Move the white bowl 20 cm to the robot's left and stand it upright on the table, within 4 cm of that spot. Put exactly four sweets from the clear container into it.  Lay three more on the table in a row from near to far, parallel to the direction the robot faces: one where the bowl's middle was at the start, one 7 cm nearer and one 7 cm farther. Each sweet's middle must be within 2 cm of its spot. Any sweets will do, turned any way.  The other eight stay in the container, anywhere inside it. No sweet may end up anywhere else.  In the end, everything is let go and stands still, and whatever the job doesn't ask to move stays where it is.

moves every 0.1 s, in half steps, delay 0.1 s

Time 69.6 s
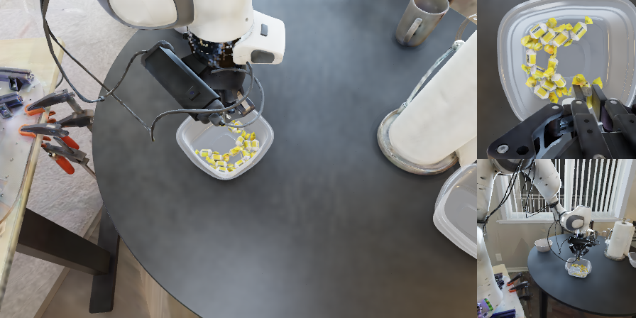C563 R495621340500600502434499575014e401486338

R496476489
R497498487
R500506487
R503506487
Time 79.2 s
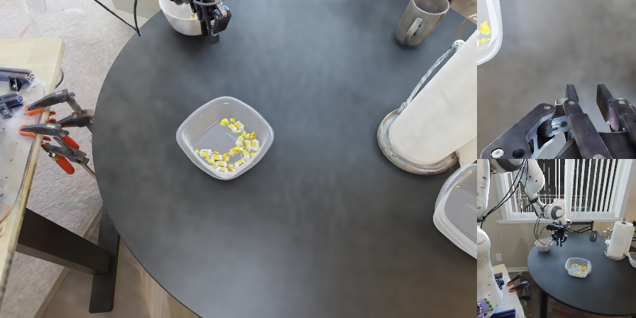C563 R487617386501600497443503582026e396484351

R501488413506500502500
R501488413507500501500
R502488414507502501500
R501488416507502501500
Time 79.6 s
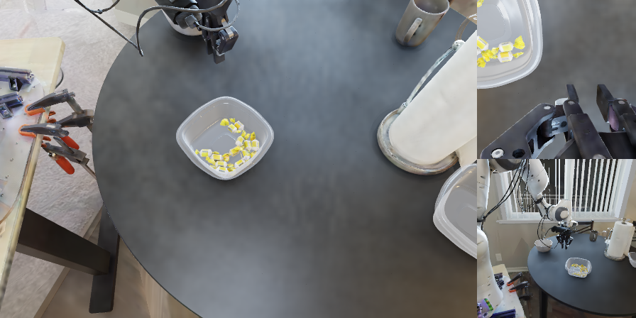C563 R490617373500600497444503583026e397484348

R501488416507502501500
R503488417507500501500
R503488417507500501500
R504488418506500499500
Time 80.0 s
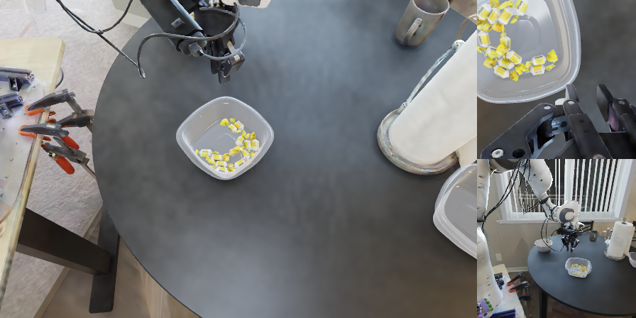C563 R493617359500600497446502584026e398484344

R506488420506500499500
R509488422507500501500
R506490448507500501500
R506490454507500501500
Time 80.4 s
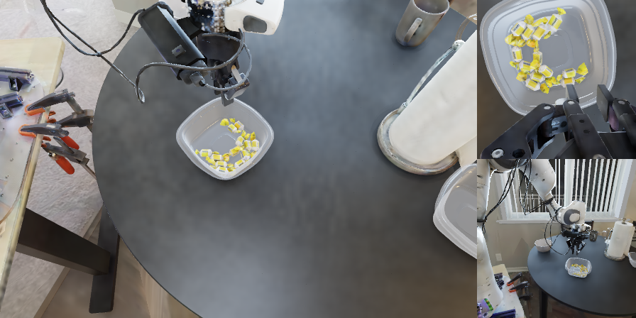C563 R495617346500600497448503585026e398484341

R507492462507498501500
R509492463507498501500
R508494471506498502500
R507496472506498502500
